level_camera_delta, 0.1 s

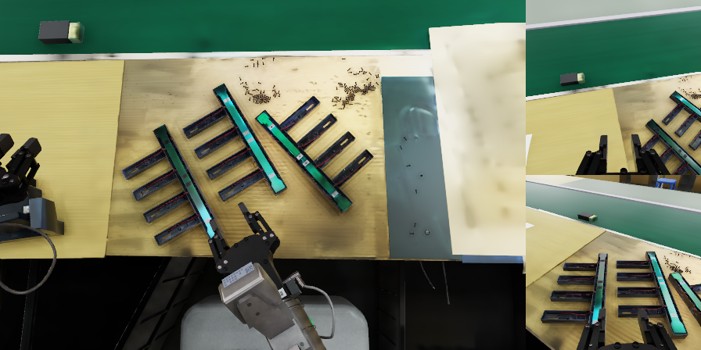R -80 548 40, -47 35 81, 86 -1 51, 39. L -310 412 115, 15 56 81, 99 -2 -17, 28. Camera 612, -6 98 19, 100 6 0

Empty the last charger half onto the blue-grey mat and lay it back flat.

R489506489500501501501 L500500500500500500501
